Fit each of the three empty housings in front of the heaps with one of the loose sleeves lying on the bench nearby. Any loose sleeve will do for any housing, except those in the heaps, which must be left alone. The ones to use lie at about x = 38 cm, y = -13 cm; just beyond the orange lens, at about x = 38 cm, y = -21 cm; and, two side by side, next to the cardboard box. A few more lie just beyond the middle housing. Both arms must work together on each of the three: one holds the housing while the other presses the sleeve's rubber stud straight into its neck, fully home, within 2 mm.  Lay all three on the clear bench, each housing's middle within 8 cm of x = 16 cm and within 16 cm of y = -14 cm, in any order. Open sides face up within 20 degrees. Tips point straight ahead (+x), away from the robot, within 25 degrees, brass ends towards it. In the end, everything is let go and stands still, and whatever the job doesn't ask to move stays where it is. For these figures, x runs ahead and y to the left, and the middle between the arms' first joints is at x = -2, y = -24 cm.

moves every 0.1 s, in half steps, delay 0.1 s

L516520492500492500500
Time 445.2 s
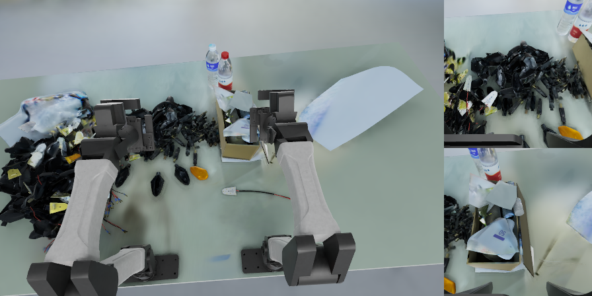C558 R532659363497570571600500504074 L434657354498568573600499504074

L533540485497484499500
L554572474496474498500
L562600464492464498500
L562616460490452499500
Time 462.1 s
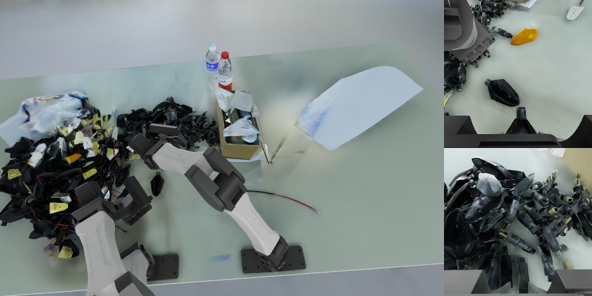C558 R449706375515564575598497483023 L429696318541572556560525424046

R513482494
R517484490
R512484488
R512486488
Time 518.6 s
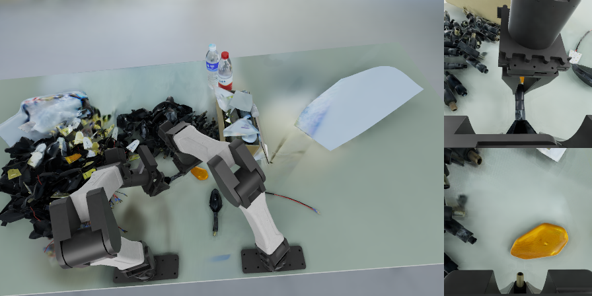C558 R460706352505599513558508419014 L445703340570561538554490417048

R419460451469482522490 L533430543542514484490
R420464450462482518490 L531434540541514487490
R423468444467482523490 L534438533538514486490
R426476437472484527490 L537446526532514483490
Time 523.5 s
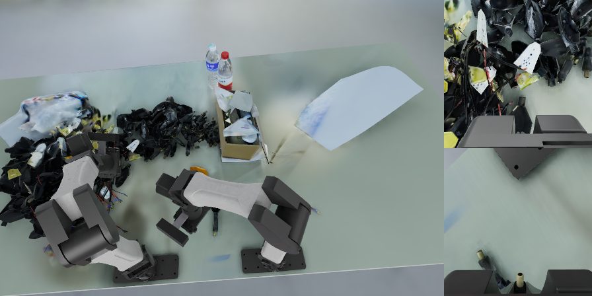C558 R478700307496599486408502539014 L403698348506584554600498493002

R480500460502396503490 L501502497
R494500478501430502490 L501502497
R504500491502458499490 L501502497
R512500500502480499490
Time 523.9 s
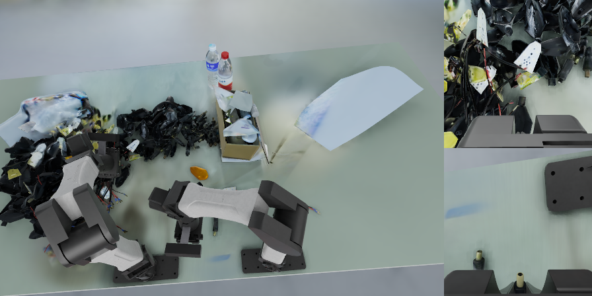C558 R474701302500599485400500500014 L403698348506584554600498493002

R513500502502488499490
R513500502502492499490
R514500501
R513498502
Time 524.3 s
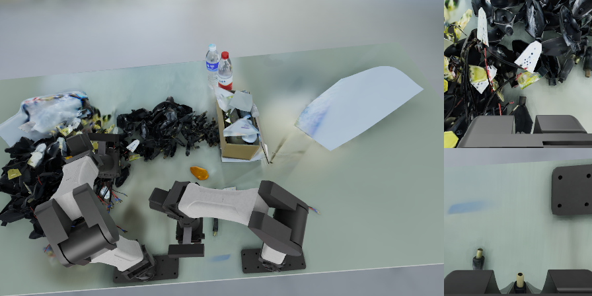C558 R474701302501599485400500496014 L403698348506584554600498493002

R509494504
R503492505
R501492506
R500496504
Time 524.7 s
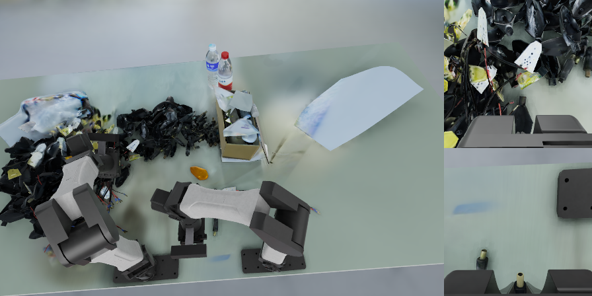C558 R475701301501599484400500494014 L403698348506584554600498493002

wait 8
L501504502
L500510507
L499512510
L498510515
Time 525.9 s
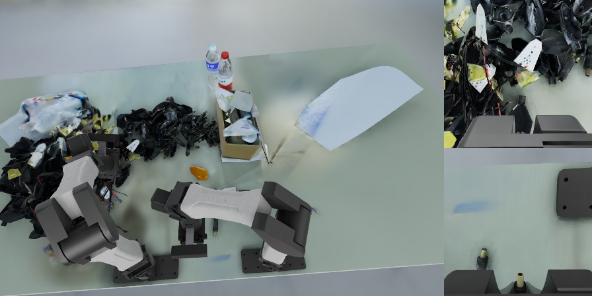C558 R475700302501599485400500494014 L403700348507585553600496493002

L496508521
L497504525507500503500
L493504527508500505500
L493504530510500505500
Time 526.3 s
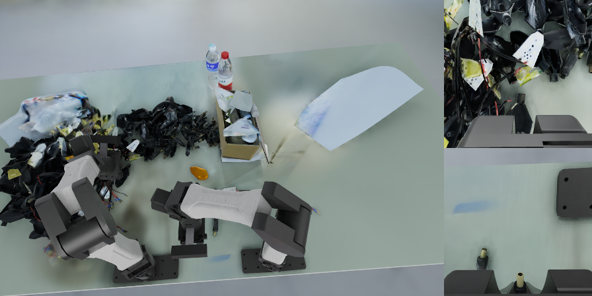C558 R475700302501599485400500494014 L403703348508586550600495493002

L493502530510500505500
L496506528509500504500
L498510524509500504500
L499508522509500504500
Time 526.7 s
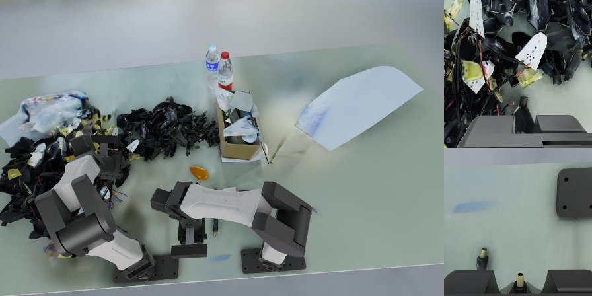C558 R476700302501599485400500494014 L402704349507586551600495493002

L500512519508500505500
L502516515507500503500
L505522511
L507526507
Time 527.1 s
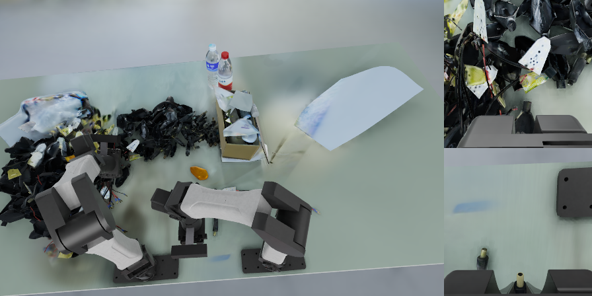C558 R476700302501599485400500494014 L401705351506584553600497493002

L508526505
L508524505
L509522506
L509520506
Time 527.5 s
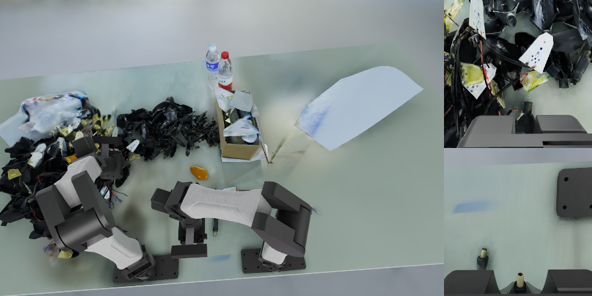C558 R476700302501599485400500494014 L401707351506585553600497493002

L508518505
L508518505
L508514505
L508512505
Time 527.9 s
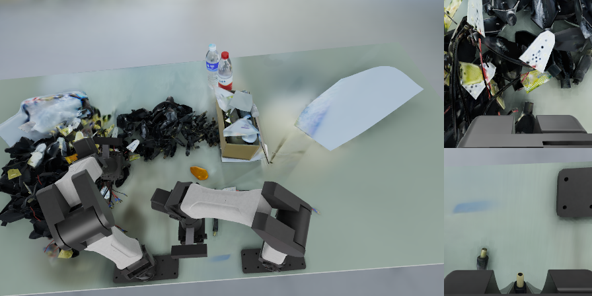C558 R476700302501599485400500494014 L401708351506584553600497493002

L509512504
L509512504
L509512504
L510510501
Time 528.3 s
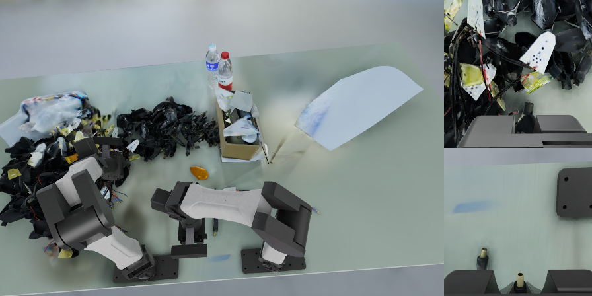C558 R476700302501599485400500494014 L401708352506583555600498493002

L500500500
L500500500500500500500
hold
hold
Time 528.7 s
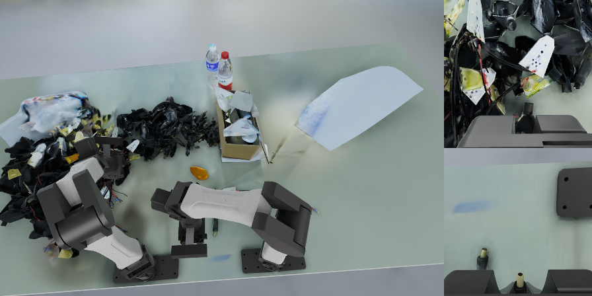C558 R476700302501599485400500494014 L401708353505583556600499492002

L508500498
L514500496
L526500496
L534500494
L544500487
L549498484
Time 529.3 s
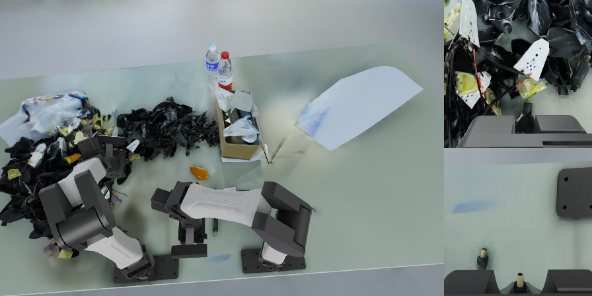C558 R476700302501599485400500494014 L404708354505582557600500491002

L538498482495496496500
L531498481493496497500
L526498482495494499500
L528498481495496499500
